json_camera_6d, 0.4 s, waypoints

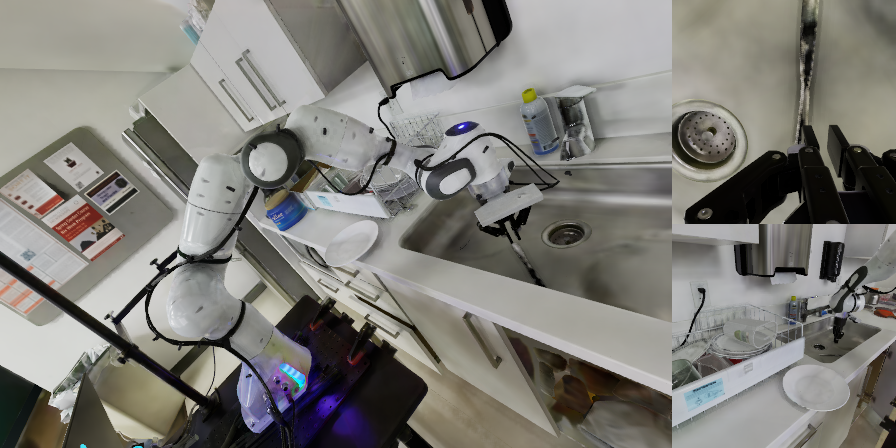R 467 33 857, 56 71 42, -83 45 34, 15. Camera 615, -55 -72 -43
{"arm": {"position": [0.467, 0.033, 0.857], "rotation": [-0.053, 0.538, -0.841, -0.828, 0.448, 0.339], "gripper": 0.015}}

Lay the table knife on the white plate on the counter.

{"arm": {"position": [0.474, 0.043, 0.863], "rotation": [-0.053, 0.539, -0.840, -0.841, 0.430, 0.329], "gripper": 0.016}}
